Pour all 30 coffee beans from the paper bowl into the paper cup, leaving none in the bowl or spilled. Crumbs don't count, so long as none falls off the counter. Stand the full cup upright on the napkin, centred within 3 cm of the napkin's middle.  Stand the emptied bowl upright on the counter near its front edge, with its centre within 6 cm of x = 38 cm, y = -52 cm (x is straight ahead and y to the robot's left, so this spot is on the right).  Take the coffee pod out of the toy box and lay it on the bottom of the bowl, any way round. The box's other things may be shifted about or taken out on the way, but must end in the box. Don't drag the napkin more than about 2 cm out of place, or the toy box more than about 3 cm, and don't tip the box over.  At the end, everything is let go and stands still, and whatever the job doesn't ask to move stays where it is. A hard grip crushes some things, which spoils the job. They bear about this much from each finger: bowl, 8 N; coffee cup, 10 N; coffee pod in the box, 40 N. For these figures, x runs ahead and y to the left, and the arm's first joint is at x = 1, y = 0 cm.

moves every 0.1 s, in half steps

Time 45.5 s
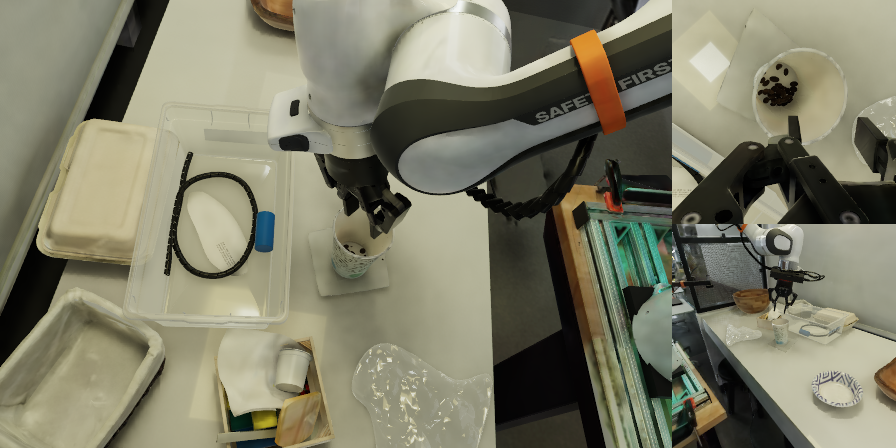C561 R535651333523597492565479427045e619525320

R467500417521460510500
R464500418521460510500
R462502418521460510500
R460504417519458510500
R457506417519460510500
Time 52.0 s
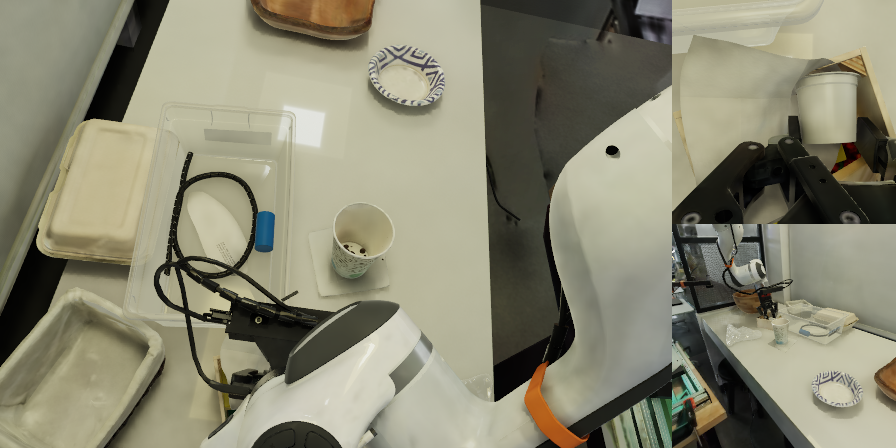C561 R514680290503594534599501489045e596544303

R502494500
R502494500
R502496500
R502496500
hold
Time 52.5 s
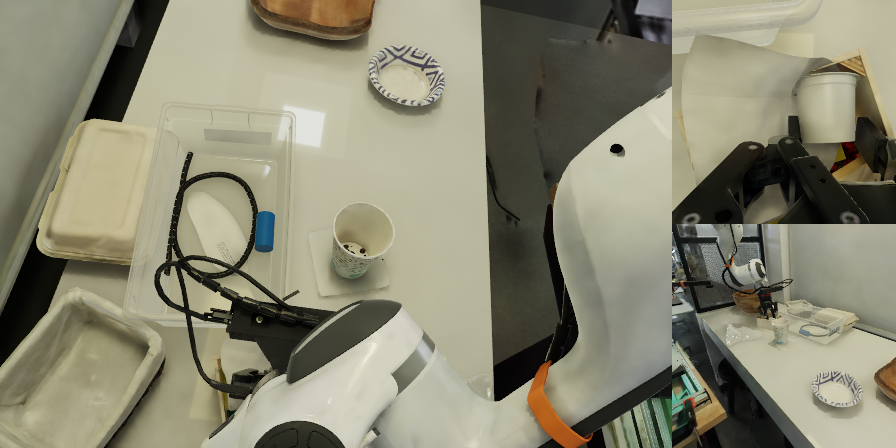C561 R514680290502594534599502489045e597543303

hold
hold
hold
hold
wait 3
R502500500500500498488
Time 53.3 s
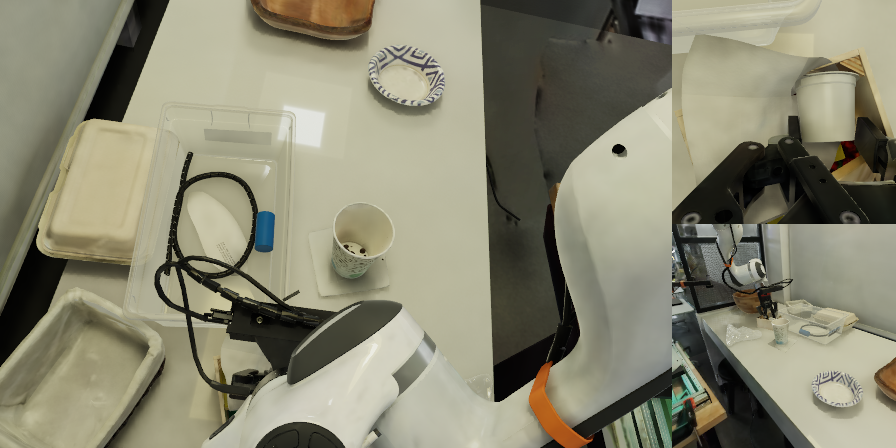C561 R514679289502594534599502489044e597543302

R502500500500500498488
R502500500500500498491
R500500500500500498494
R500500500500500498494
R500500500500500500494
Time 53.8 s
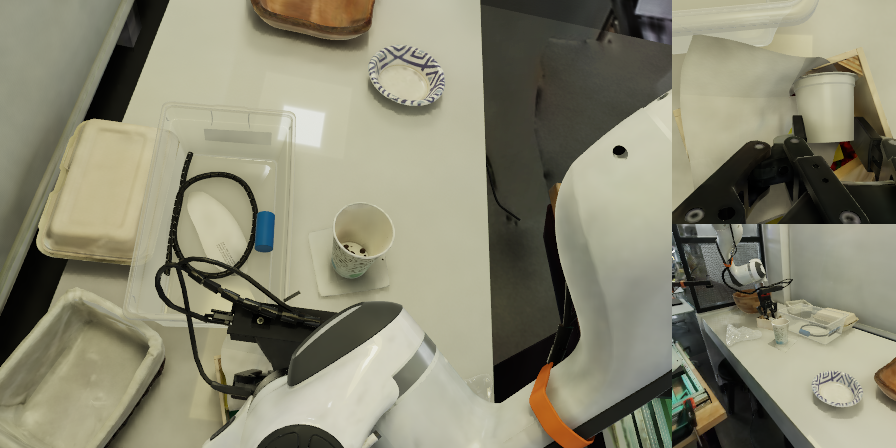C561 R514679289503594535599501489039e597543302

R498498498
R499494494
R500488490
R501482486
R501472484
